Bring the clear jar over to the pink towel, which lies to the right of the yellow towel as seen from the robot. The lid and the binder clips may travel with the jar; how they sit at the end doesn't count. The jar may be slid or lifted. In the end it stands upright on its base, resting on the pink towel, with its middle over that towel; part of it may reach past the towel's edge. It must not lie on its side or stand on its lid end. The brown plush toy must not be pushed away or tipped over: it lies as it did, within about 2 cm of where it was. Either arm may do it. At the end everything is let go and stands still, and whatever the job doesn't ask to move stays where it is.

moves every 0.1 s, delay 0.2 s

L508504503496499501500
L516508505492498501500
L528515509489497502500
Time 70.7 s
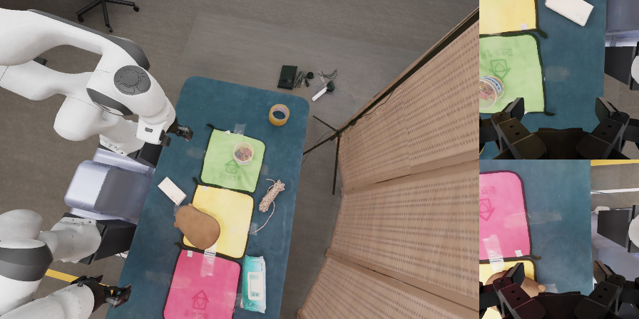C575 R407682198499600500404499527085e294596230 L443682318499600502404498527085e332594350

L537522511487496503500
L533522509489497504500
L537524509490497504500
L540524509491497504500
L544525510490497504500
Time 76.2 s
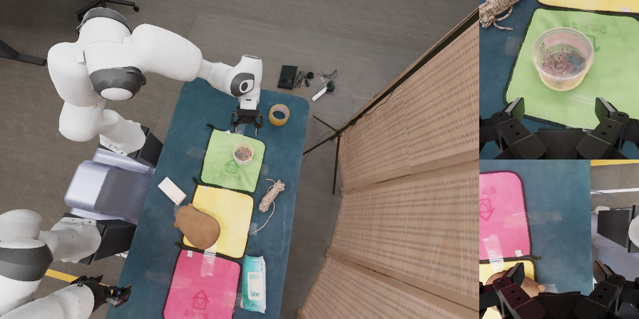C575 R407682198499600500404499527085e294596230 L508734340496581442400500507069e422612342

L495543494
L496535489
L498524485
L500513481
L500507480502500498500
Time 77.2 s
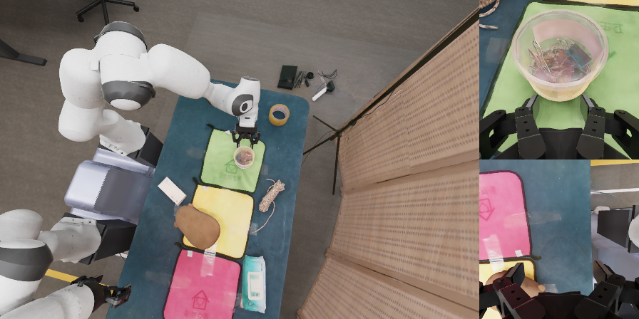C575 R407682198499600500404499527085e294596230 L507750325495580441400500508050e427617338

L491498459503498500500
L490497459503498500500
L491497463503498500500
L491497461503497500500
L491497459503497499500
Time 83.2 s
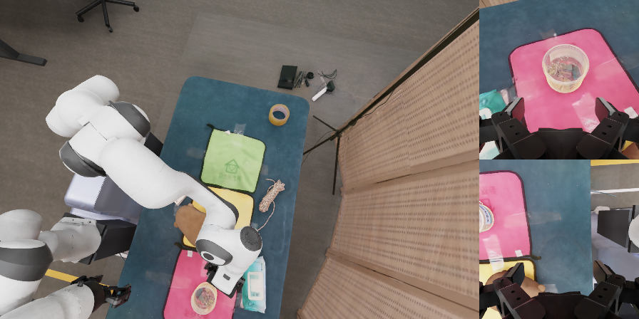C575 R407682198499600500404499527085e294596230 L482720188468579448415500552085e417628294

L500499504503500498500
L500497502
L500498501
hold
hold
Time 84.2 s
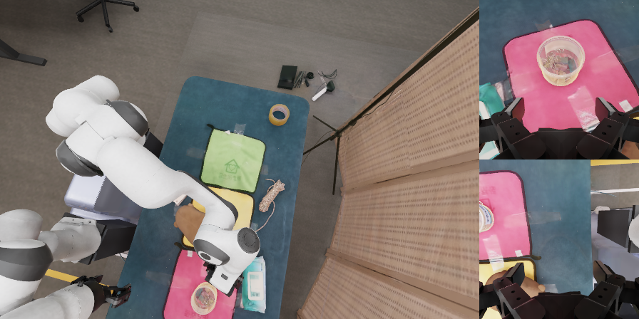C575 R407682198499600500404499527085e294596230 L481721190470582451415499552085e416626294

hold
hold
hold
hold
hold
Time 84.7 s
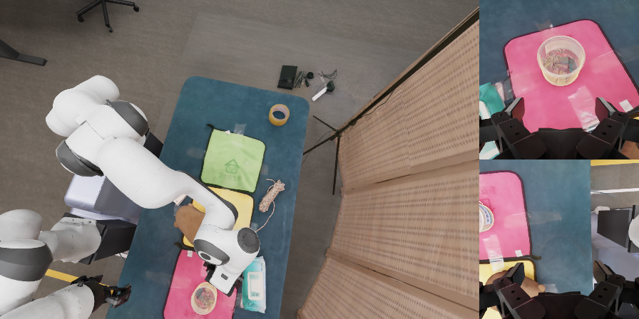C575 R407682198499600500404499527085e294596230 L481721190470582451415500552085e416626294

hold
hold
hold
hold
hold
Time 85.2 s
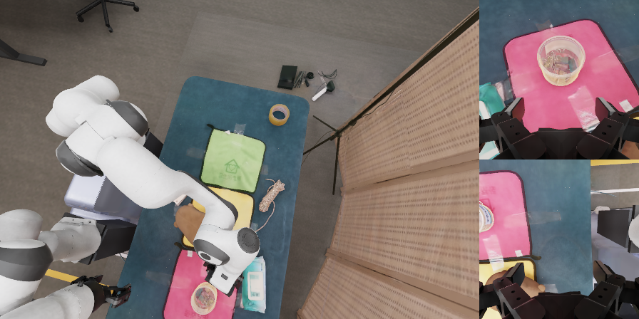C575 R407682198499600500404499527085e294596230 L481721190470582451415500552085e416626294

done
